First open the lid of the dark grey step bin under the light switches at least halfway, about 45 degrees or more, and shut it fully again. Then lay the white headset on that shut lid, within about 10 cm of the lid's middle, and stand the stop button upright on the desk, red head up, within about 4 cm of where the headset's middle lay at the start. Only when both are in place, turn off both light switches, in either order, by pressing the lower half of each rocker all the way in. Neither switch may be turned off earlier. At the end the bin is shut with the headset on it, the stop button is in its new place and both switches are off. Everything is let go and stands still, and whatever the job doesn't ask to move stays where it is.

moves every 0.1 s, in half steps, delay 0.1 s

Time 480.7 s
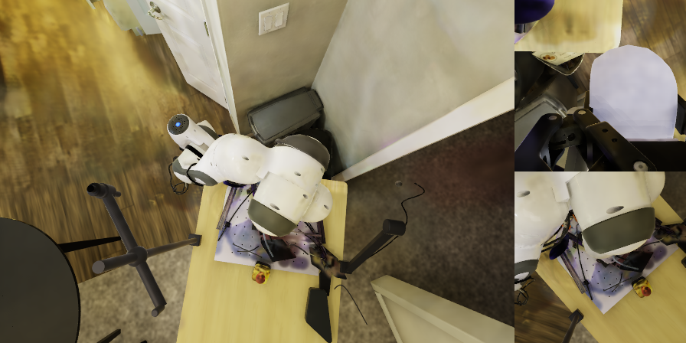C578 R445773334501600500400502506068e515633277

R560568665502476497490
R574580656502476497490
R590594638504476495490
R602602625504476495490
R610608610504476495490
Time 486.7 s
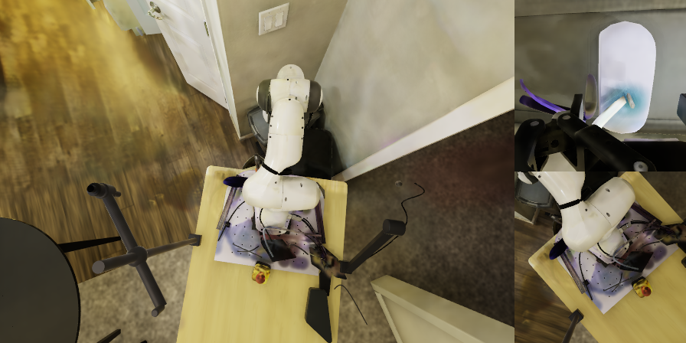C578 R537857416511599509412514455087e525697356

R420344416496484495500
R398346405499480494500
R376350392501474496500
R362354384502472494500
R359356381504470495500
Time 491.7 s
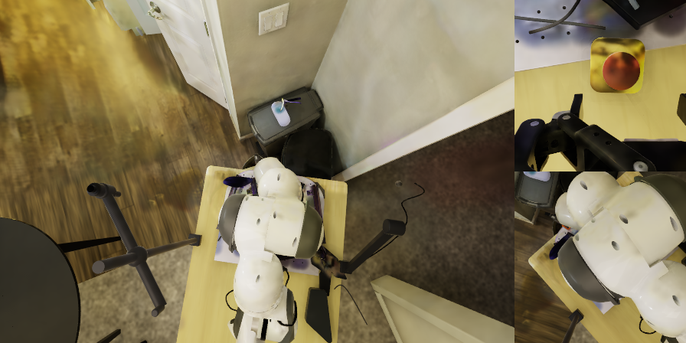C578 R505782187511593536596499471087e508638251

R506492512506498499500
R505492514507500500500
R503492512506500499500
R503494510
R501496506
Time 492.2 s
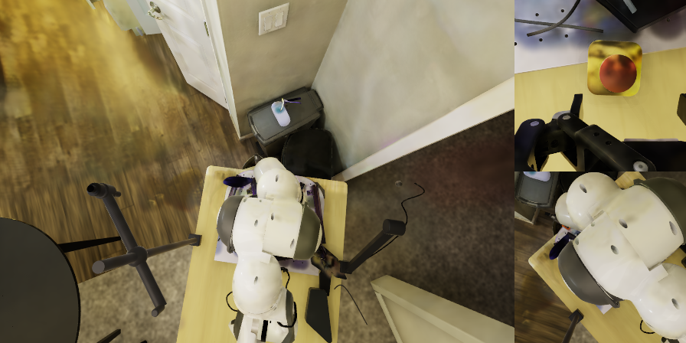C578 R506781188511592538596500472087e507638251

R499496504
hold
hold
hold
R497510510499504502500
R497522520496508505500
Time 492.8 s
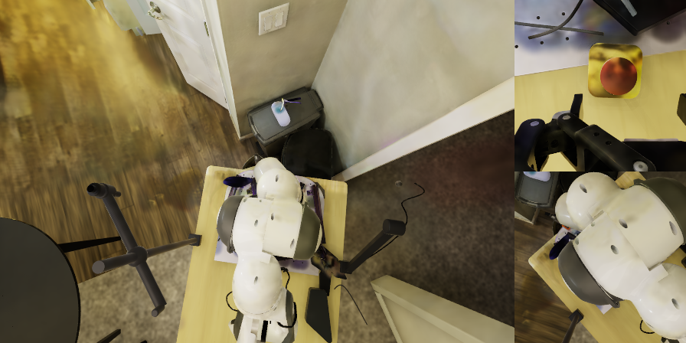C578 R505781189511592538596500471087e507638251

R500544530496508505500
R504562535495506504500
R505572534495504504500
R506576529495502504500
R509568519
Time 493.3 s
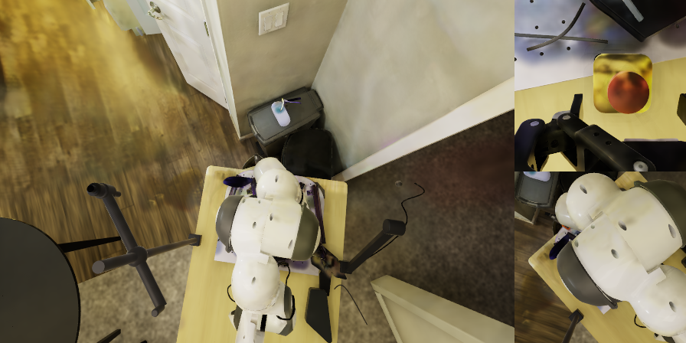C578 R505789195511592538594503467087e505639250

R510558510
R511548505
R509544504
R509542504
R509542504
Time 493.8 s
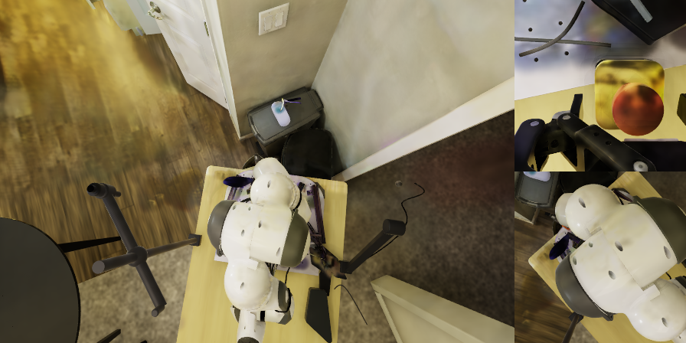C578 R506794197511592538594503467087e501641247

R509542504
R509542504
R510530503
R510518500
R508506499494498498460
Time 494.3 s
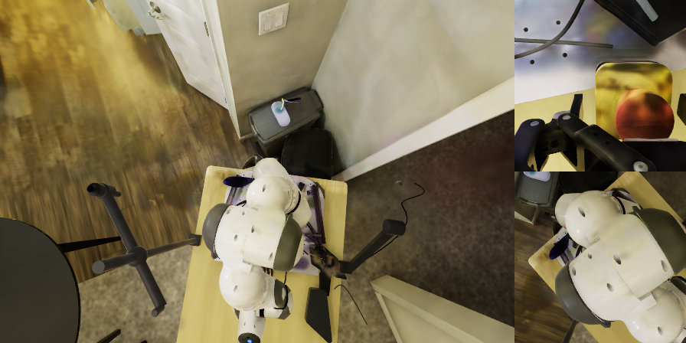C578 R506798198511592538594503467085e499642246

R507498498494498498460
R507490498494498498460
R507484498494498498460
R504470501496498499460
R500456503496498499460
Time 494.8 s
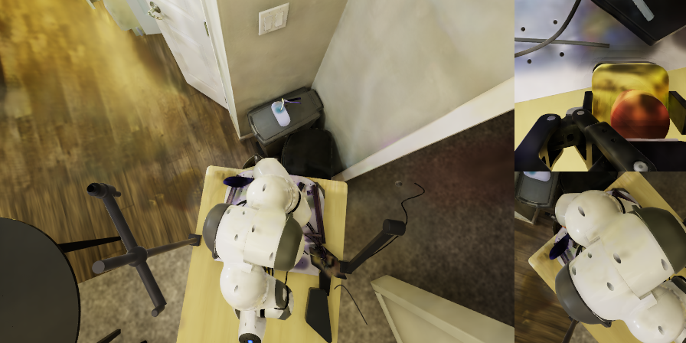C578 R507797197511592537594502466070e501641247

R498436509497498500460
R496420512
R494424515
R491432516498494503490
R490456517498494503490
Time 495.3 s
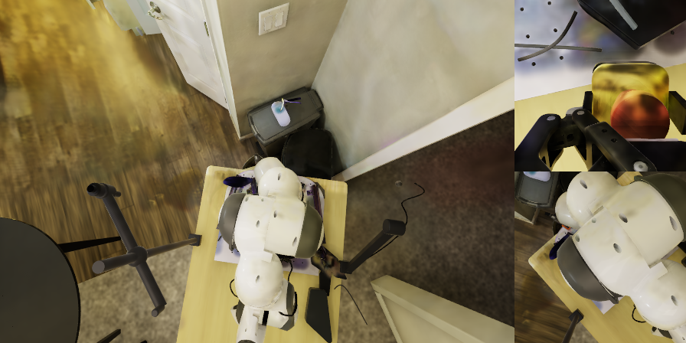C578 R508785196513592537594501466070e510637253

R493476517
R494492515
R497498515
R497500510
R498500509
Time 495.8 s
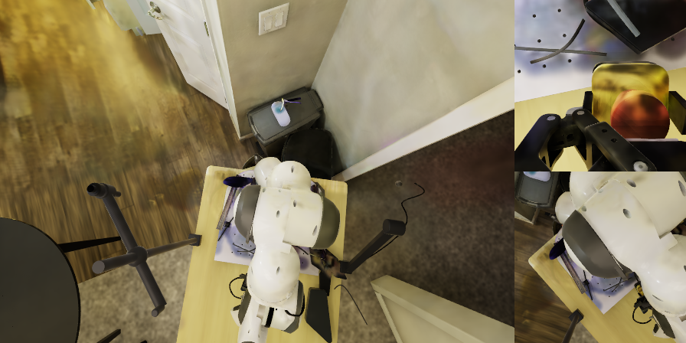C578 R507782198511592536594502467070e516636256

R498500506
R498498503
hold
hold
hold
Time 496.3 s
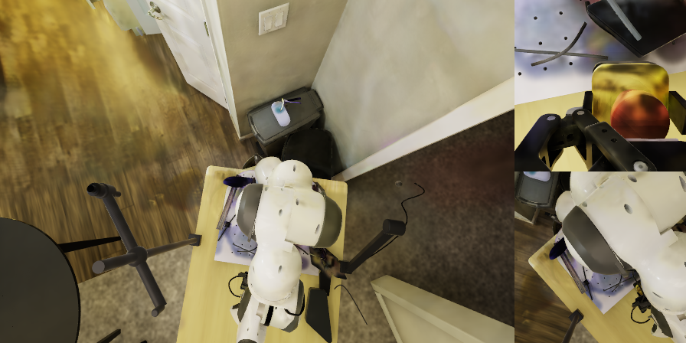C578 R507782199511593536595501468070e518635257

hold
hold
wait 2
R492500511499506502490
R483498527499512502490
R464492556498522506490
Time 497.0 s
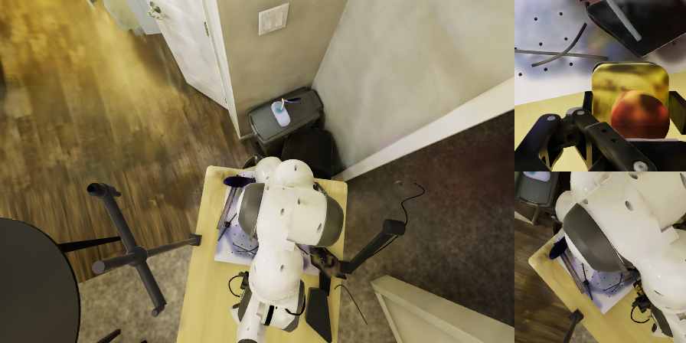C578 R506782201513592536593501464070e521635259

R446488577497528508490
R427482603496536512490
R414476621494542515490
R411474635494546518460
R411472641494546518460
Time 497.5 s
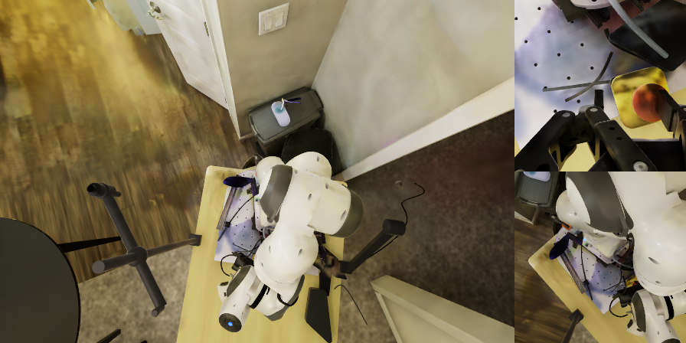C578 R493779219517594530581504441040e533635266

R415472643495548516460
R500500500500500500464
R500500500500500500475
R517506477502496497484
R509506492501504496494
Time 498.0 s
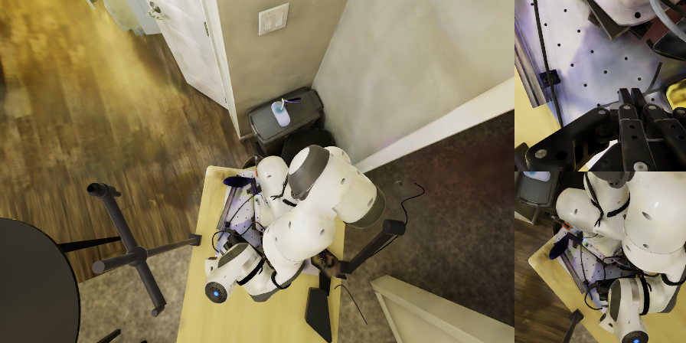C578 R487777228515595527576507435000e543636271

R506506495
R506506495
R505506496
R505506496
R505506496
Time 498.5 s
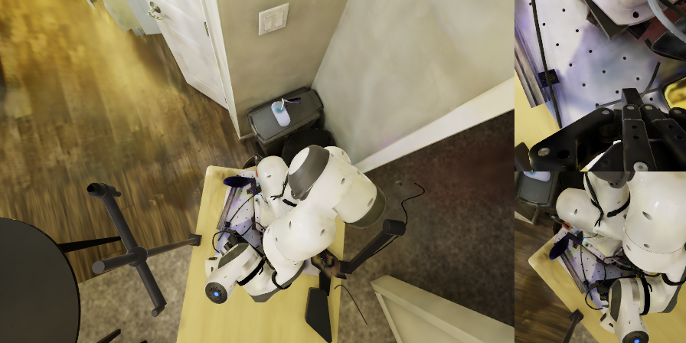C578 R487777228516595527575506434000e543636271

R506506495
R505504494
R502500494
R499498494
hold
